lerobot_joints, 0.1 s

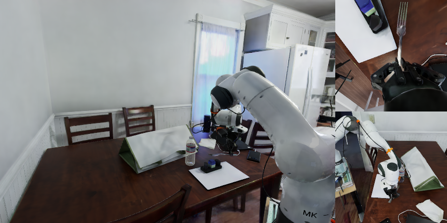R joints -23 52 -42 -97 44 131 60, 329 -578 67, -2 0 -100, 59 -81 -1, 17. Camera 89 553 588, 55 -81 -21, -82 -57 2
{"j1.pos": -23.5, "j2.pos": 52.2, "j3.pos": -42.0, "j4.pos": -96.6, "j5.pos": 43.9, "j6.pos": 131.0, "j7.pos": 60.0, "grip.pos": 19}

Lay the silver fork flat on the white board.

{"j1.pos": -16.1, "j2.pos": 40.2, "j3.pos": -45.1, "j4.pos": -111.4, "j5.pos": 41.2, "j6.pos": 134.5, "j7.pos": 52.0, "grip.pos": 0}
